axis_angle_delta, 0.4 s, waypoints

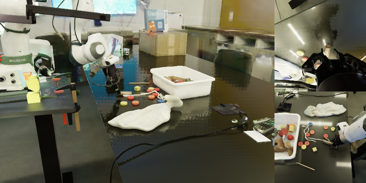R 481 82 27, 34 -10 -93, 31 95 1, 49. Camera 195 -1127 463, 30 90 -33, 95 -31 0

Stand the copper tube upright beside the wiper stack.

position: -0.1 0.1 -0.8; rotation: -0.19 0.95 0.23 0.9; gripper: 5.0
